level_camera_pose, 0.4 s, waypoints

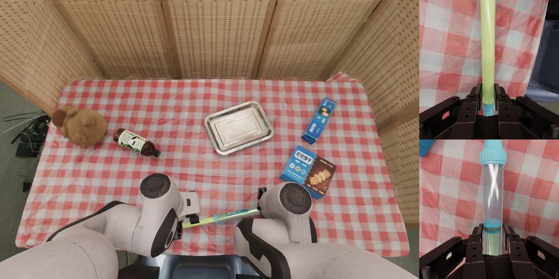R 190 836 57, 0 100 0, 18 0 -98, 25. L -102 837 7, 6 97 -25, 17 -26 -95, 17. Camera 884, 0 93 36, 100 0 0
R547709264500600500518500402025 L475709252506597475517474405017

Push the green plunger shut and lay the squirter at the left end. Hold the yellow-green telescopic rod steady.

R547709264500600500519500402000 L491709254505596473518473405000
